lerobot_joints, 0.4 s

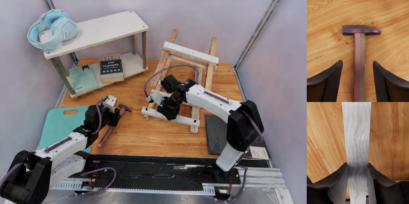R joints 40 98 76 -52 -11 -35, 260 -74 101, 9 32 -94, 97 -23 1, 30. L joints -17 55 11 17 5 4, 274 209 68, 83 -34 -45, -39 -92 -2, 45. Camera -173 15 846, 57 -1 -82, 3 -100 3
{"right_j1.pos": 39.8, "right_j2.pos": 98.1, "right_j3.pos": 76.4, "right_j4.pos": -52.2, "right_j5.pos": -11.2, "right_j6.pos": -35.2, "right_grip.pos": 33, "left_j1.pos": -17.0, "left_j2.pos": 54.7, "left_j3.pos": 11.4, "left_j4.pos": 16.9, "left_j5.pos": 4.5, "left_j6.pos": 4.0, "left_grip.pos": 49}

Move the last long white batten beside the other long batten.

{"right_j1.pos": 34.9, "right_j2.pos": 101.5, "right_j3.pos": 77.2, "right_j4.pos": -51.1, "right_j5.pos": -12.1, "right_j6.pos": -39.4, "right_grip.pos": 0, "left_j1.pos": -17.0, "left_j2.pos": 54.7, "left_j3.pos": 11.4, "left_j4.pos": 16.9, "left_j5.pos": 4.5, "left_j6.pos": 4.0, "left_grip.pos": 50}
